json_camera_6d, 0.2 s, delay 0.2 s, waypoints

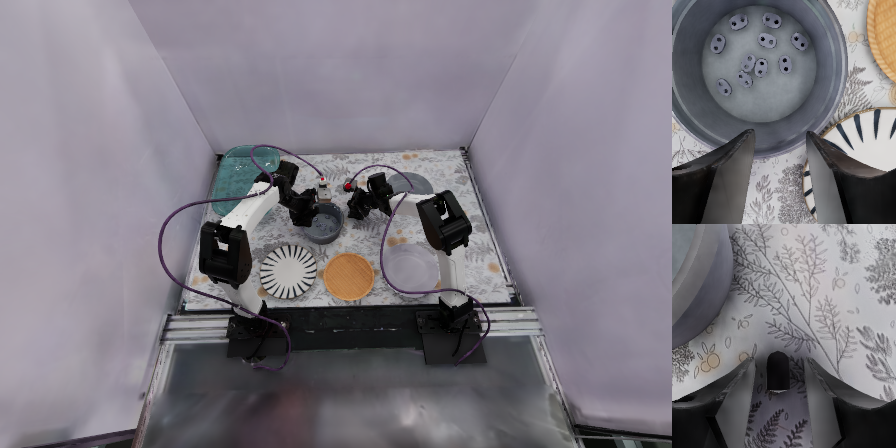R 58 -54 1104, -74 6 67, 36 -80 48, 39. L -92 -17 961, 58 33 75, 19 83 -52, 40. Camera 941, -2 -51 -86
{"right": {"position": [0.058, -0.054, 1.104], "rotation": [-0.562, -0.596, -0.573, 0.365, -0.801, 0.476], "gripper": 0.039}, "left": {"position": [-0.092, -0.017, 0.961], "rotation": [0.794, -0.444, -0.415, 0.192, 0.831, -0.522], "gripper": 0.040}}

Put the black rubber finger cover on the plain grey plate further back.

{"right": {"position": [0.058, -0.053, 1.105], "rotation": [-0.563, -0.598, -0.571, 0.363, -0.799, 0.479], "gripper": 0.000}, "left": {"position": [-0.092, -0.015, 0.963], "rotation": [0.798, -0.442, -0.410, 0.192, 0.831, -0.523], "gripper": 0.040}}
